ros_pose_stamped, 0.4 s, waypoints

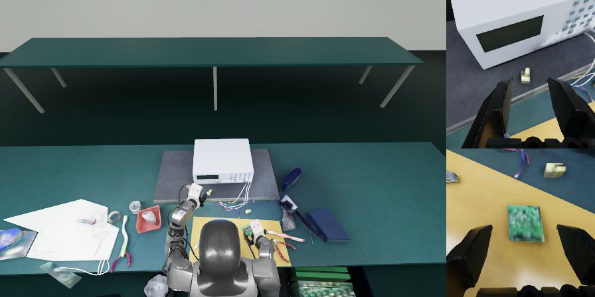R 232 -155 55, 65 28 -71, 38 -93 -1, 69. L 376 87 205, 78 -37 -51, -43 -90 1, 37. Camera -127 14 1111, 66 -4 -75, -4 -100 1
right_pose: {position: {x: 0.2316, y: -0.1551, z: 0.0548}, orientation: {x: -0.908, y: -0.174, z: -0.373, w: 0.080}}
right_gripper: {position: 0.0688}
left_pose: {position: {x: 0.3761, y: 0.0869, z: 0.2053}, orientation: {x: 0.849, y: -0.188, z: 0.481, w: 0.111}}
left_gripper: {position: 0.0373}

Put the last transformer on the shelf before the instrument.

right_pose: {position: {x: 0.2695, y: -0.1614, z: 0.0532}, orientation: {x: -0.906, y: -0.179, z: -0.375, w: 0.078}}
left_gripper: {position: 0.0382}
